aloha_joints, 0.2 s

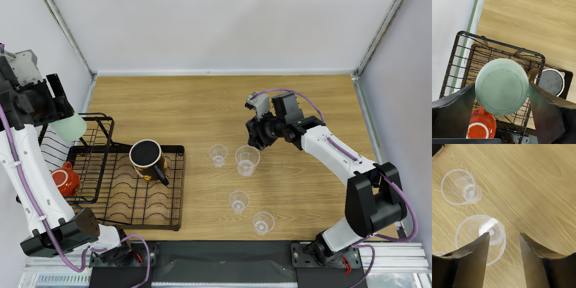R joints 22 89 64 -23 -22 -16, 342 -102 140, 42 58 -69, 75 -65 -9, 39. L joints 26 81 115 -78 9 5, 275 418 377, 71 16 -69, 28 -96 7, 67. Camera -169 1 969, 51 2 -86, 1 -100 -2
[0.446, 1.420, 2.008, -1.365, 0.158, 0.079, 0.77, 0.392, 1.556, 1.118, -0.407, -0.386, -0.271, 0.45]

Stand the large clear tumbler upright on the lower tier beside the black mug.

[0.450, 1.446, 1.958, -1.327, 0.130, 0.150, 0.30, 0.396, 1.550, 1.124, -0.422, -0.384, -0.287, 0.45]
